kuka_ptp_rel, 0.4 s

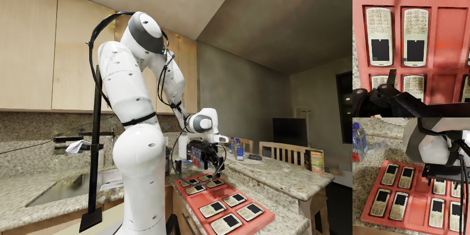R joints -31 -18 35 -161 19 146 5, 371 3 195, 2 0 -100, 30 95 0, 86. Camera -126 -287 467, 65 76 5, 76 -65 -1

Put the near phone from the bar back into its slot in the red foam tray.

PTP_REL {A1 0.24, A2 -0.88, A3 3.71, A4 13.14, A5 -1.40, A6 -12.86, A7 8.49}
GRIP(85.9)
